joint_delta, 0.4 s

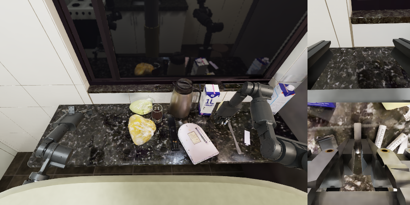R joints -52 85 107 -52 -4 80 -14, 649 -408 23, 17 -1 -99, -3 -100 0, 9. L joints -80 -94 105 -109 30 37 -26, 651 403 161, 91 3 -40, 3 -100 0, 78. Torso joints 244. Base. Camera 118 -2 795, 67 0 -75, 0 -100 0

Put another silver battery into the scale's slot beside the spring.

R500501499465500538500496 B500500500
